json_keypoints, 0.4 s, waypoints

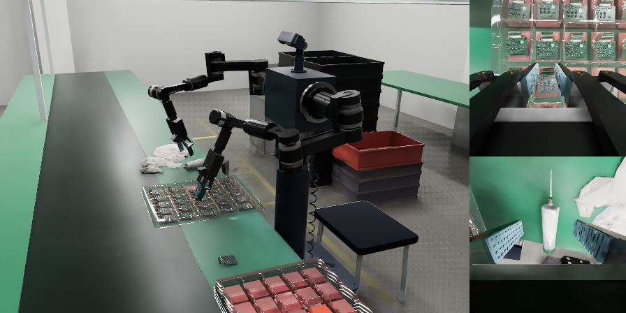R 406 -408 104, -32 -12 -94, 33 -94 0, 78. L 466 23 59, 42 -1 -91, 0 -100 1, 29. Camera 914 1670 859, -33 -88 -34, -94 35 0
{"right": {"points": [444.7, -393.7, 217.3, 390.0, -361.4, 104.3, 422.3, -453.8, 104.6]}, "left": {"points": [415.6, 23.5, 168.3, 465.9, -1.6, 59.5, 466.0, 47.1, 59.3]}}

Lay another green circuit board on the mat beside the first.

{"right": {"points": [445.0, -396.7, 217.1, 390.5, -362.9, 104.0, 422.2, -457.7, 104.6]}, "left": {"points": [416.5, 22.4, 159.4, 467.0, -2.9, 50.6, 466.7, 47.1, 50.3]}}
